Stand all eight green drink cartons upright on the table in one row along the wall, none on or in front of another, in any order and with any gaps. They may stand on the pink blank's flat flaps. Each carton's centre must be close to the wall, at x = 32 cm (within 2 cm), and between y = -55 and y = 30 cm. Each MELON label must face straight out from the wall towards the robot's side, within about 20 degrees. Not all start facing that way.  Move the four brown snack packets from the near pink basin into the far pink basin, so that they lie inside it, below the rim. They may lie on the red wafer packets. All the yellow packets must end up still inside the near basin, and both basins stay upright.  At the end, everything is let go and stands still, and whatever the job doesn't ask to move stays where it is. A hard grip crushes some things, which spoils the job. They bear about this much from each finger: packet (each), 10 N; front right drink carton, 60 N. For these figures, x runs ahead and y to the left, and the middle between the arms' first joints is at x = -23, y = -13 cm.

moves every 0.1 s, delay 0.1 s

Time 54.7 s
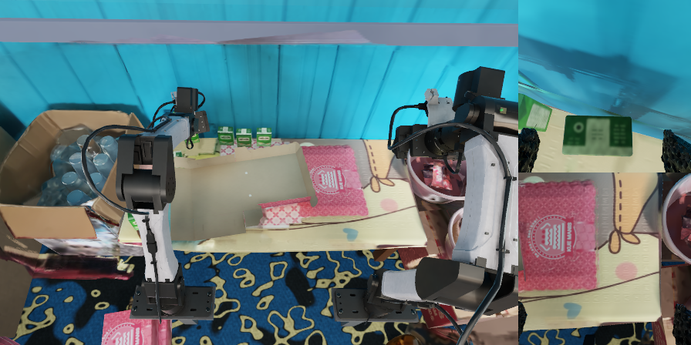C557 R591634357502588548600499496094 L442691424480572566596501528080

hold
hold
hold
L500507499
L500513499
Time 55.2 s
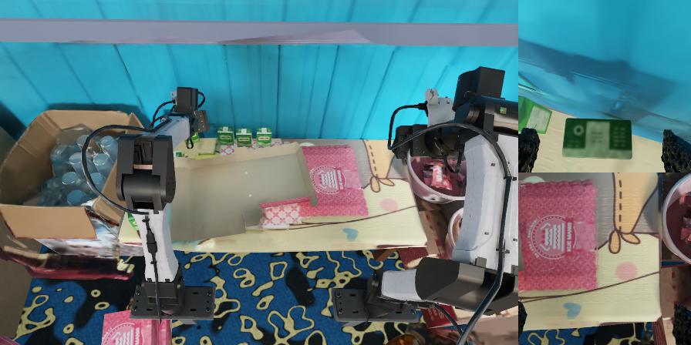C557 R591634357502588548600499496094 L442691424480571567596500529080

L499516499500501500500
L499513500
L499510502
L500507503
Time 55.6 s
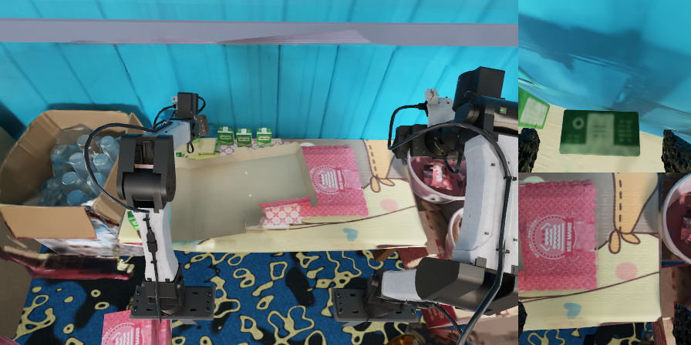C557 R591634357502588548600499496094 L442695423479572566596501529080

L501508502
L501511501
L501511501
L501510501
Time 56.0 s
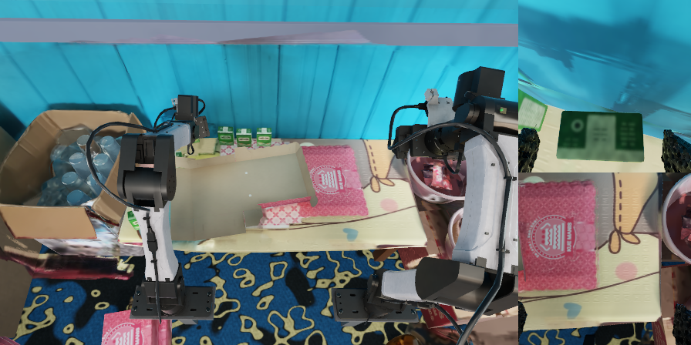C557 R591634357502588548600499496094 L442697424479571567596500529080

L501507501
L501504501
L501502501
L501502500
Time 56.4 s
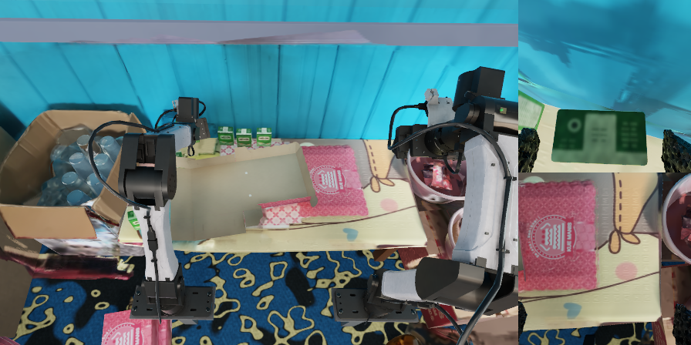C557 R591634357502588548600499496094 L442699424479571567596500529080

L501503500
L501503500
L501503500
hold
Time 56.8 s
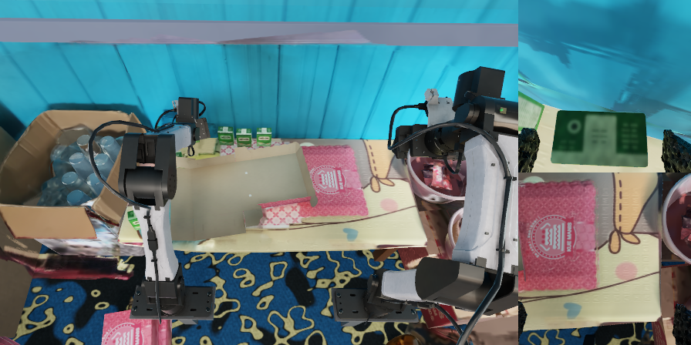C557 R591634357502588548600499496094 L442699424479571567596500529080

hold
hold
hold
L501500500500502500463
L501500500500502500463
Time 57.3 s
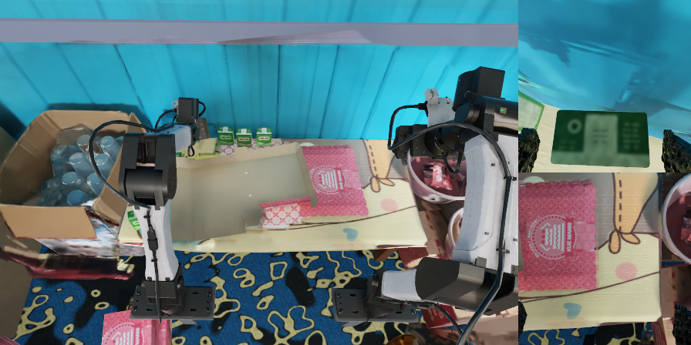C557 R591634357502588548600499496094 L442699424479571567596501529071

L500500500500501500481
L500499500500500500494
L500499499500500499494
L500499499500500499494
L500487498500500500505
L500474496
L498461494500503500500
L496448492500505500500
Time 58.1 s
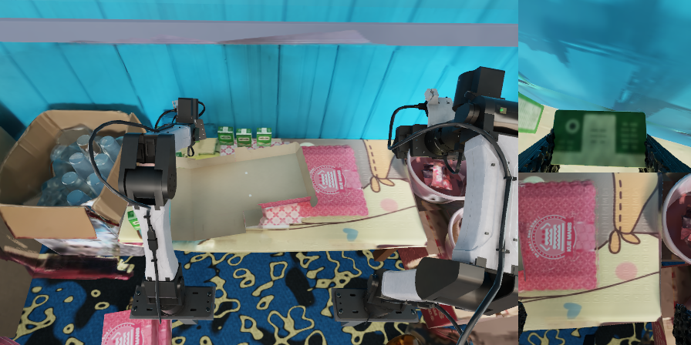C557 R591634357502588548600499496094 L442699424480572567596501528049

L492448495501512500500
L491448502505518499500
L492458508507522499500
L495468509507524499500
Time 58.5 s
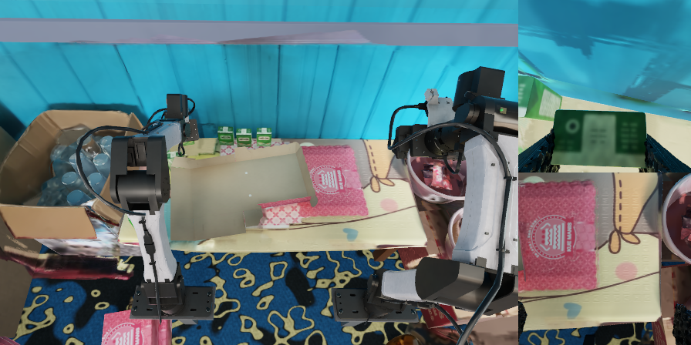C557 R591634357502588548600499496094 L437696420487576564598501518049

L502479510507519499500
L508485512507513499500
L511491512507508500500
L510496513507505500500
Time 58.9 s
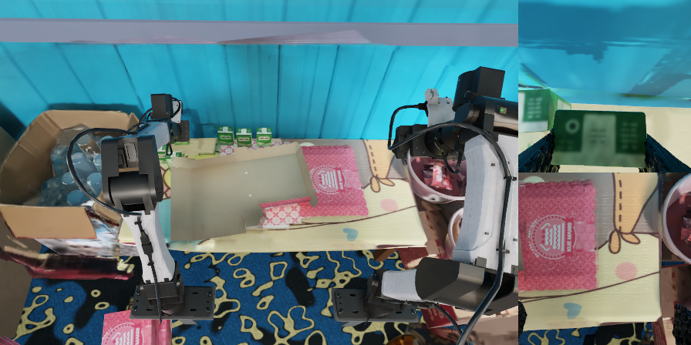C557 R591634357502588548600499496094 L434695420497575566600500504049

L508500511506504499500
L508502509505503499500
L508500508505503499500
L507497509505502499500
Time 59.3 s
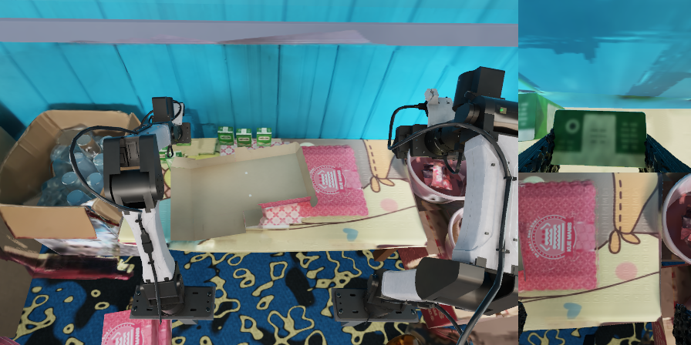C557 R591634357502588548600499496094 L435698421499575566600500502049

L506497510505502499500
L506498509505502499500
L506499507504502499500
L506499506503502499500
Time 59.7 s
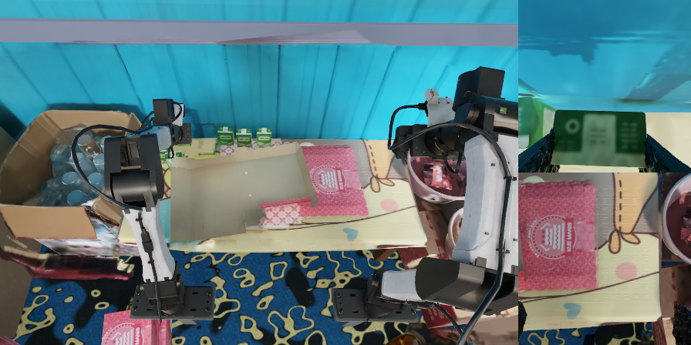C557 R591634357502588548600499496094 L435699422499573568600500501049

L506499505
L506498504
L506499504
L506499503
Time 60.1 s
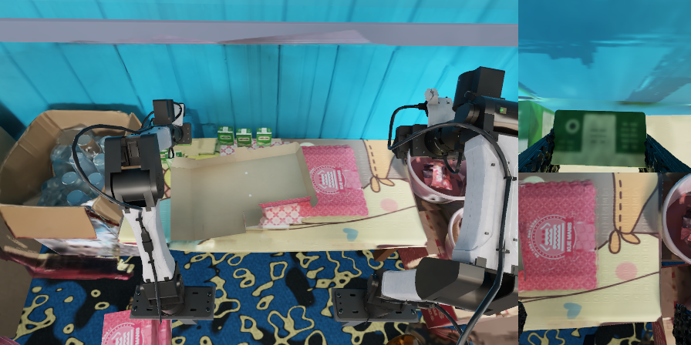C557 R591634357502588548600499496094 L435699423499573569600500501049

L506499503
L505499502
L503499502
L502498501
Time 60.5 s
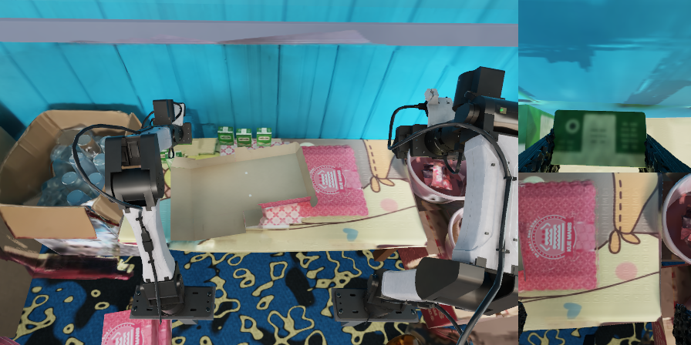C557 R591634357502588548600499496094 L435699423500572570600500501049

L502499501
hold
L501499501
L501499501
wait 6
L501499500500500500517
L501499501500500500517
L500498501500500500510
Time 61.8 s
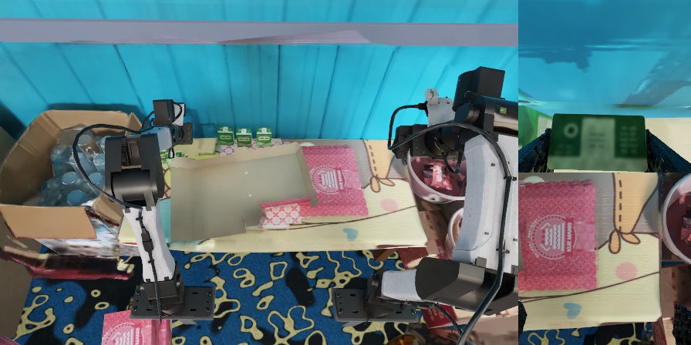C557 R591634357502588548600499496094 L436700423501572570600499500059

L499497501
L499497501
L499497500
L499485497
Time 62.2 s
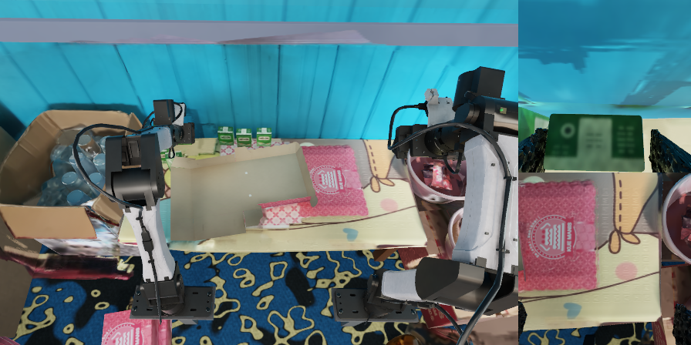C557 R591634357502588548600499496094 L436700424501572570600499500064

L498471494
L498458487499499501500
L496445480498498501500
L497447477492497501500
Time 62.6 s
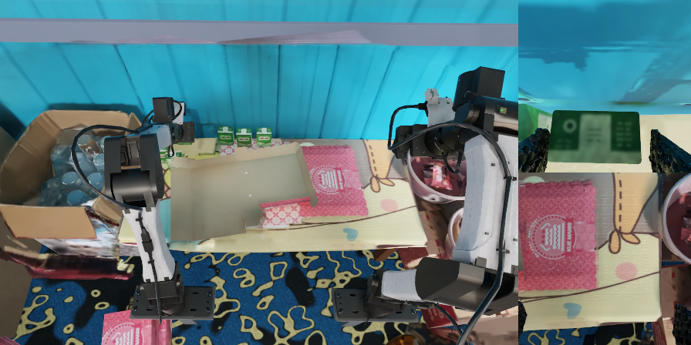C557 R591634357502588548600499496094 L436697422501573568600499500064

L497457476486495500500
L496477471478493500511
L494493461472492500511
L490504454468491500506
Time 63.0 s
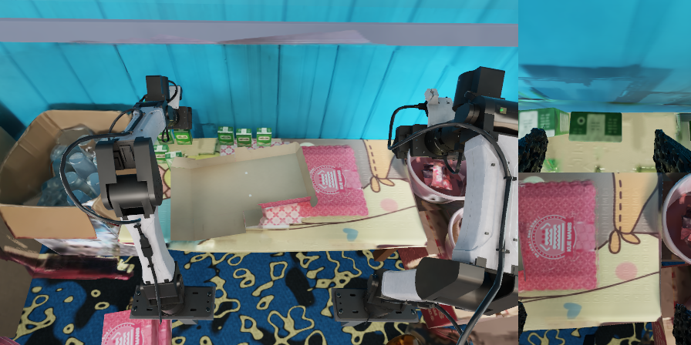C557 R591634357502588548600499496094 L437681421501578563600497501072

L487513451466489500500
L486520449464489500500
L485520447463489500500
L486516448464489501500
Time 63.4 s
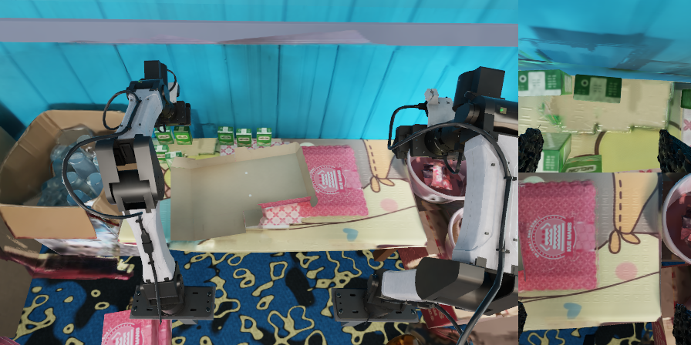C557 R591634357502588548600499496094 L436678414501590544600495507075

L487512447464489501500
L486517447465490501500
L486522449467491501500
L486521454473492502500
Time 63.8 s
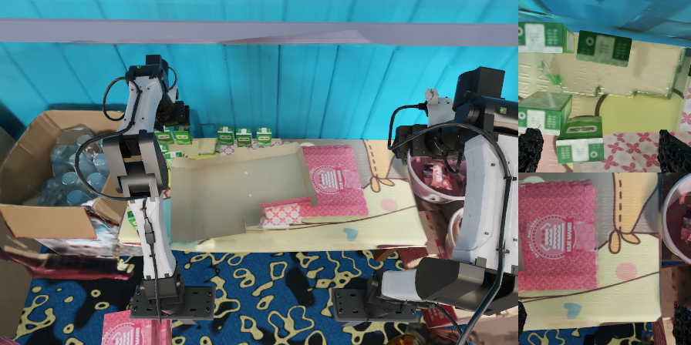C557 R591634357502588548600499496094 L436680408502597522599495513075

L486520461479493503500
L487516470485494503500
L488515476488495503500
L488518476488496503500
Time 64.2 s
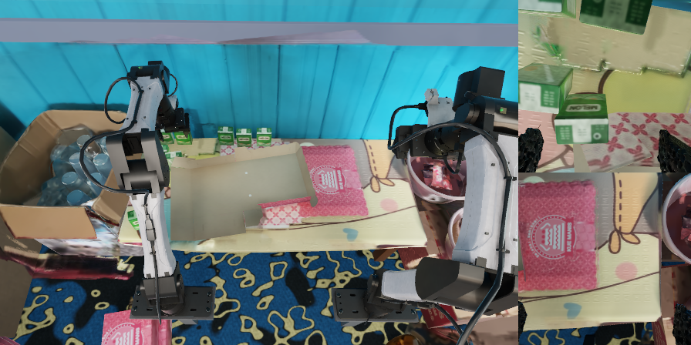C557 R591634357502588548600499496094 L436683403503599511599496517075

L488520477488496503500
L488521478489496503500
L488521481490496503500
L487519482491496503500
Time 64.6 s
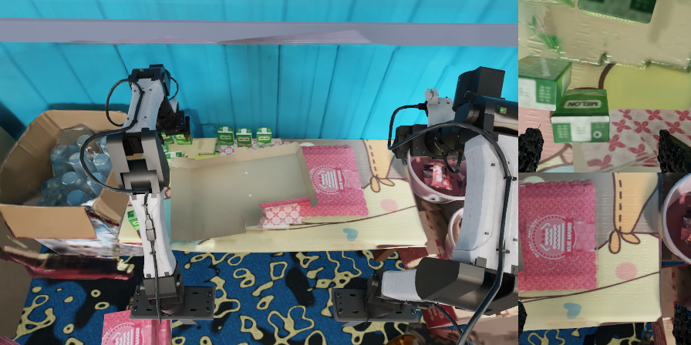C557 R591634357502588548600499496094 L436686401503600507598496517075

L487515484492496503500
L487513485492496504500
L488511484492496504500
L488511484492496503500
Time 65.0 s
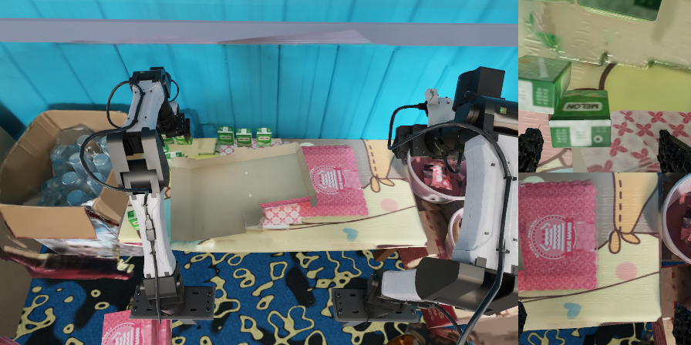C557 R591634357502588548600499496094 L436688401503600507598496517075

L488511484492497503500
L490510485493497503500
L493507487494498502500
L497503491496499501500
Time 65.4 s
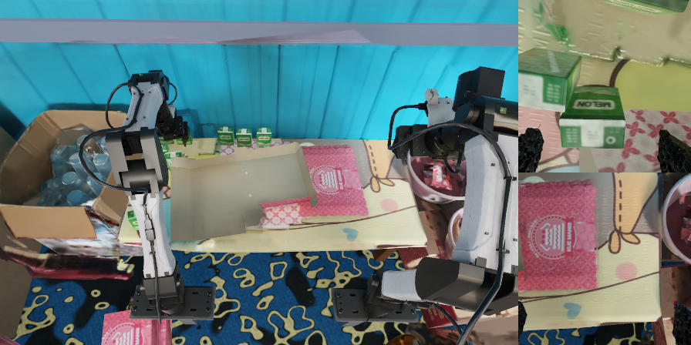C557 R591634357502588548600499496094 L433690399501600503598499520075

L500500494
L500499496
L500500497
L500499498
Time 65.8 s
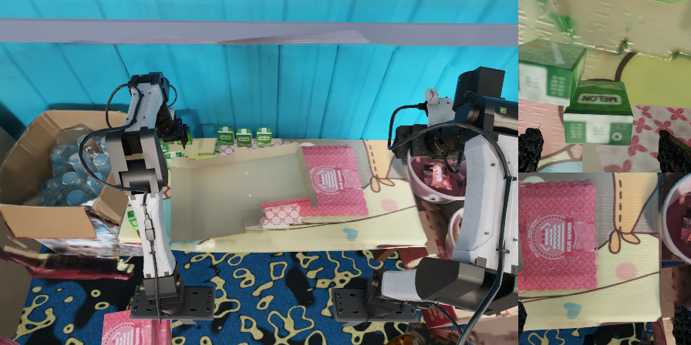C557 R591634357502588548600499496094 L433690397500600500598500520075

hold
hold
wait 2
L501502499
L500504497
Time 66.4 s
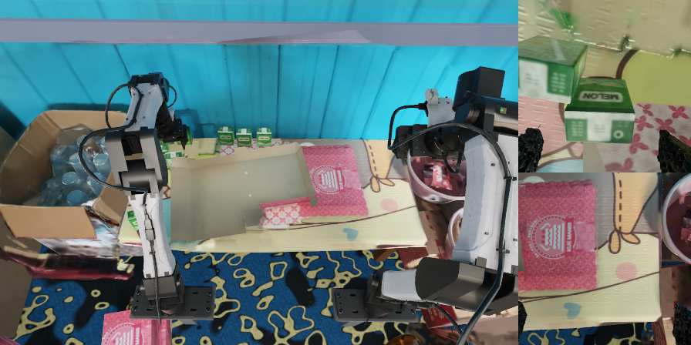C557 R591634357502588548600499496094 L433691397500600499598500521075

L500505497501501500500
L499498503503501500500
L499492510506501500500
L499489512507501501500
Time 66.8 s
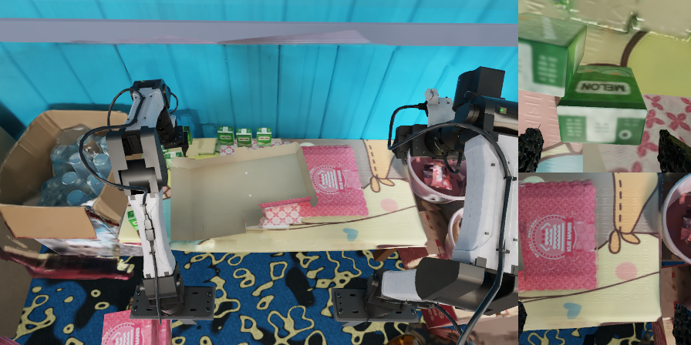C557 R591634357502588548600499496094 L433695393501600493598501521075

L499489512507501501500
L500489512507501501500
L500489512507501501500
L500489511507501500500
L500489509506501500500
L500489508505501500500
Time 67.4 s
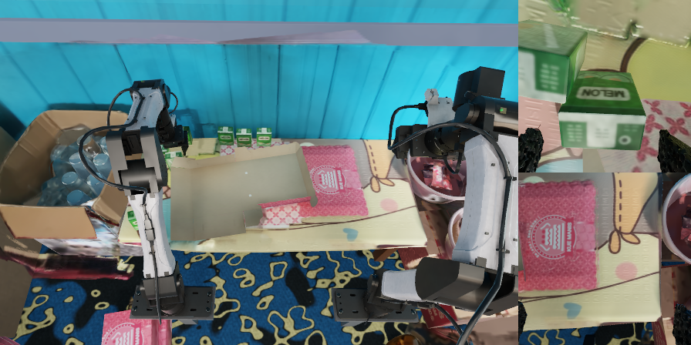C557 R591634357502588548600499496094 L433695394501600495598500521075

L500490505504501500500
L500491504503501500500
L500494501
hold
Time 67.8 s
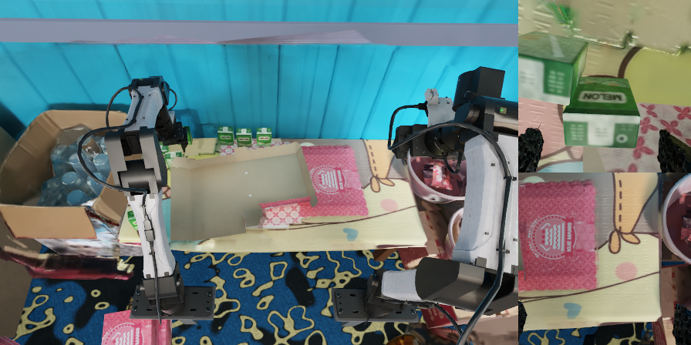C557 R591634357502588548600499496094 L433692396500600499598500521075

L501502498
L501502498
L501502498
L501502498
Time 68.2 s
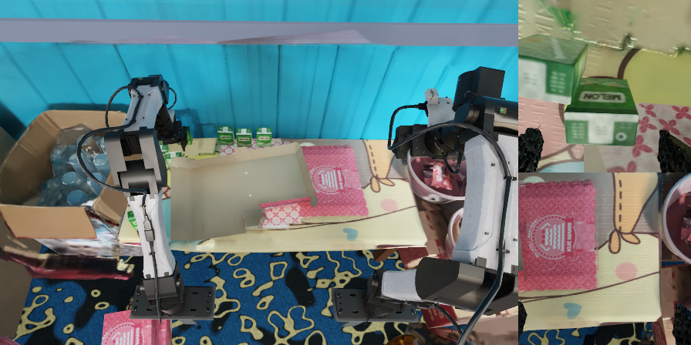C557 R591634357502588548600499496094 L433692396500600500598500520075

L501502498
L501502498
L501502498
L501502498
L500502498
L500508498
L500514498
L501517499
L500513501
L501510503
L501511503
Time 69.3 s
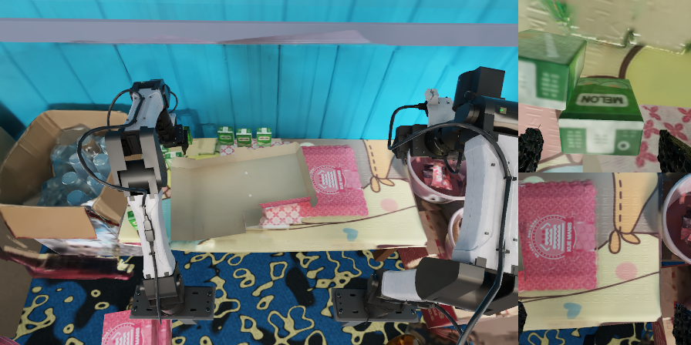C557 R591634357502588548600499496094 L433695395500600499598500520075

L502513501501501500500
L502514501
L503513501
L502508503
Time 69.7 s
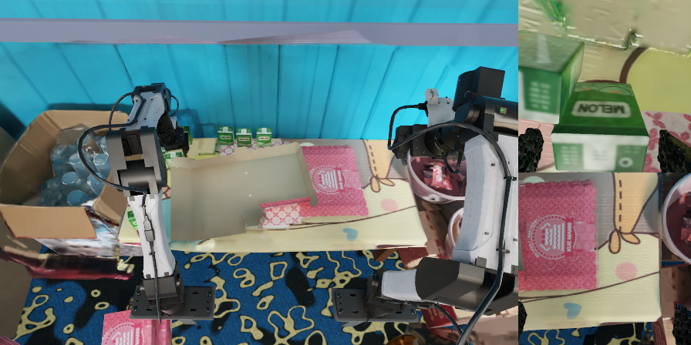C557 R591634357502588548600499496094 L433698395500600498598500520075

L502505504
L502503503
L501503502
L501503501
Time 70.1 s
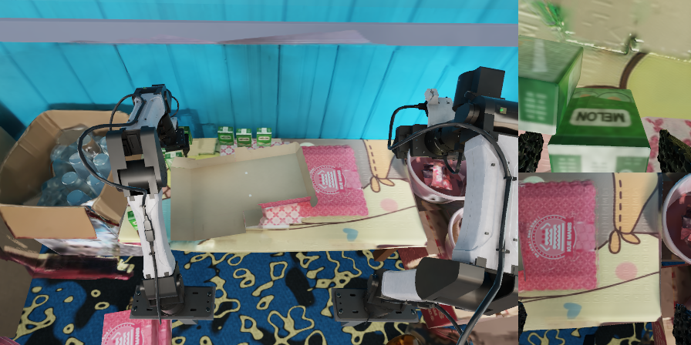C557 R591634357502588548600499496094 L433699395500600499598500520075

L501503500
L501503500
hold
hold
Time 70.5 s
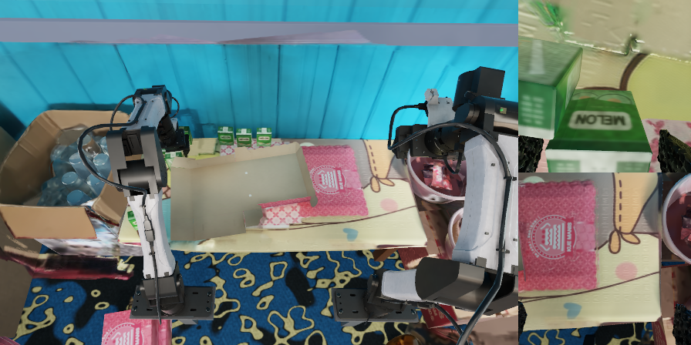C557 R591634357502588548600499496094 L433700395500600499598500520075

hold
hold
hold
L501500500499500500468
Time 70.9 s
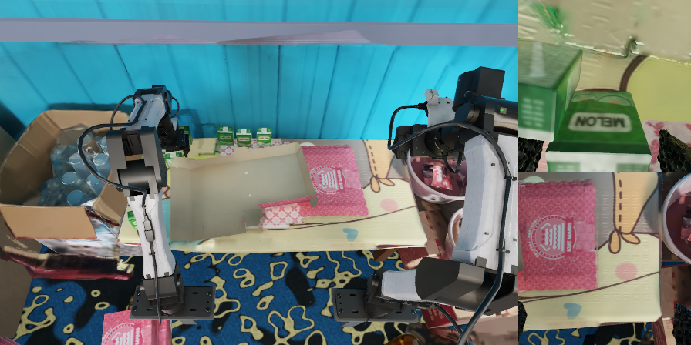C557 R591634357502588548600499496094 L433700396500600500598500520075

L501500500499500500468
L501500500500500500484
L501500500500500500494
L501500500500500500494
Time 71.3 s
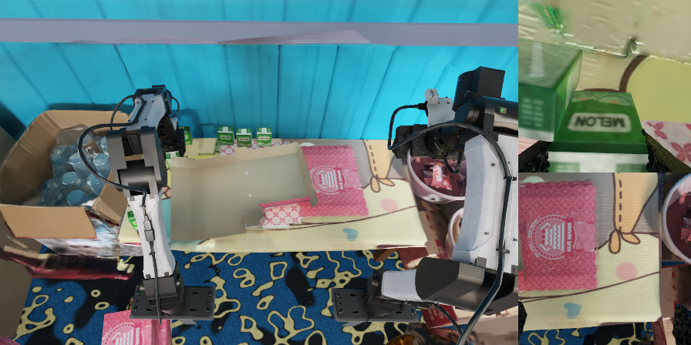C557 R591634357502588548600499496094 L433700396500600500598500520049

L501500499499500500494
L501485500501500500505
L501471500503500500500
L500452500505500501500
L500435501507500501500
L500425500508500501500
L501423497508500501500
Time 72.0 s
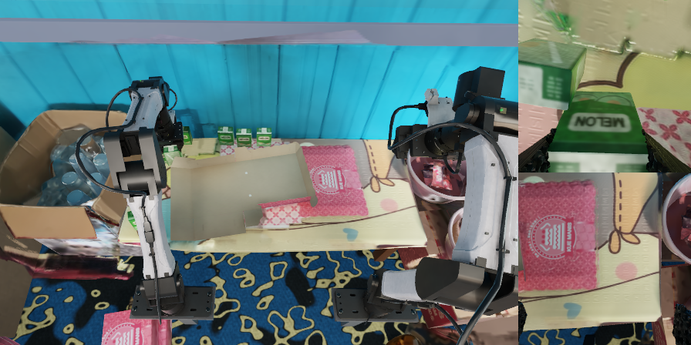C557 R591634357502588548600499496094 L433690397499600504598500520049

L501429493509500501500
L501433491511500501500
L498446487511503501500
L495454487512506502500
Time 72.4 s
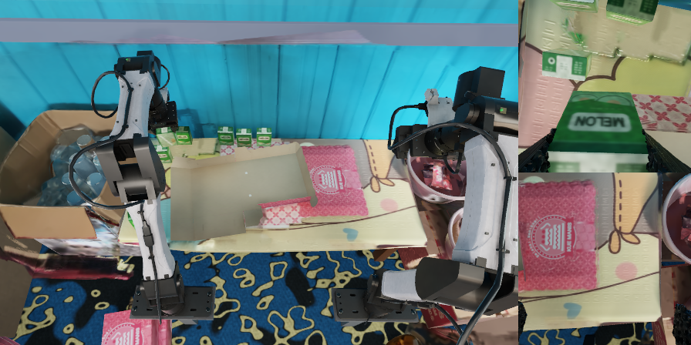C557 R591634357502588548600499496094 L433669398498599516598499519049

L494471488507513502500
L494488490501518502500
L492503493496522503500
L491509491494524502500
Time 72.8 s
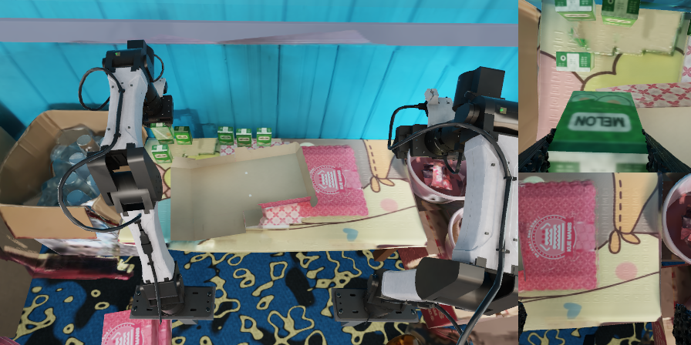C557 R591634357502588548600499496094 L433659394497597523600501507049

L491513490493526502500
L492516489492526501500
L493520488491527501500
L494522486490527501500
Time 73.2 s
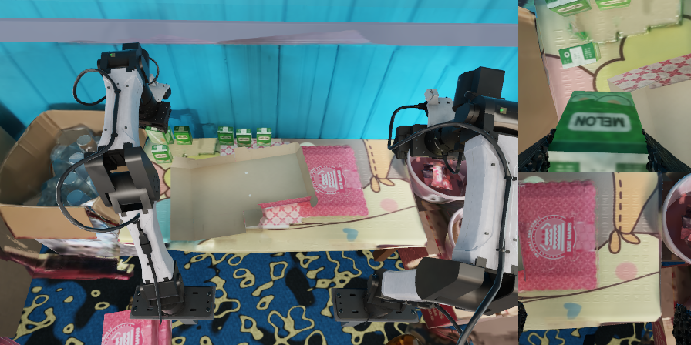C557 R591634357502588548600499496094 L430661391498598518598506483049

L494523486490527500500
L494522486490527500500
L493521485491526501500
L493521485490526501500
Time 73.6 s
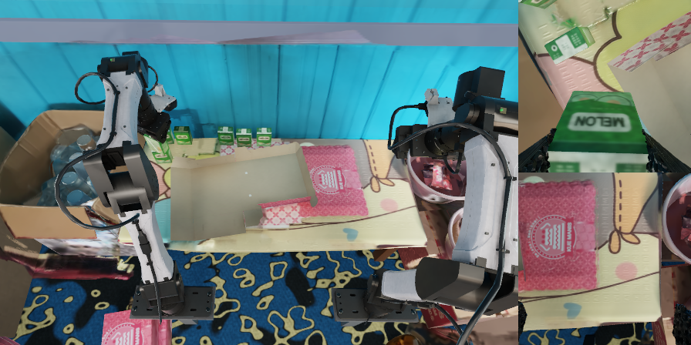C557 R591634357502588548600499496094 L429666388499599510590505457049

L492520485492527501500
L490517486495527501500
L488517485496527501500
L487512487500527501500
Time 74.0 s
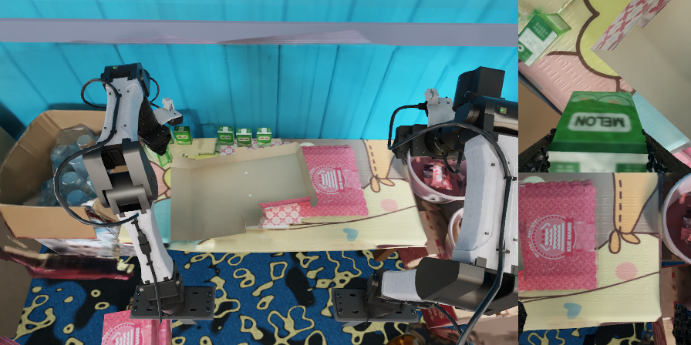C557 R591634357502588548600499496094 L428673383501600500576499435049

L487506491503527501500
L487505491504528501500
L488507492504528501500
L488510491503528501500
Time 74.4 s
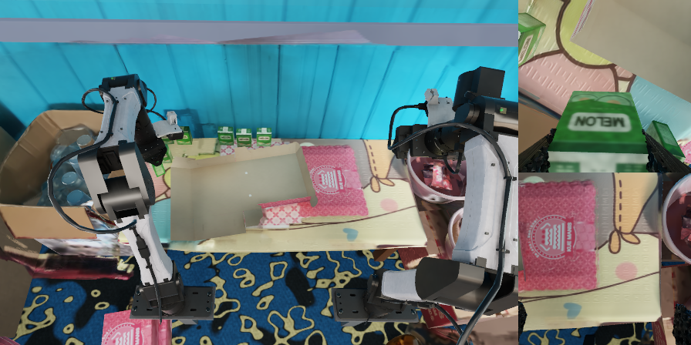C557 R591634357502588548600499496094 L426677378501600498556497417049

L488511491502528501500
L488511492502528501500
L488511492503528501500
L488510492503528501500
